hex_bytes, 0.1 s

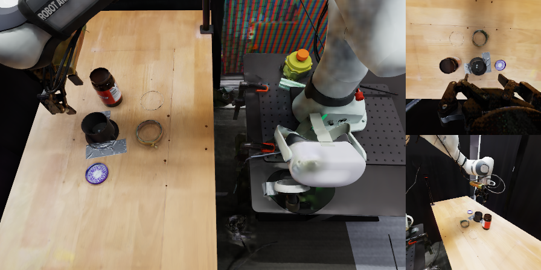R -326 552 383, 14 99 -1, 3 -1 -100, 87. Camera 743, -1 89 45, 100 1 0

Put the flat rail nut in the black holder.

800800800800800800012
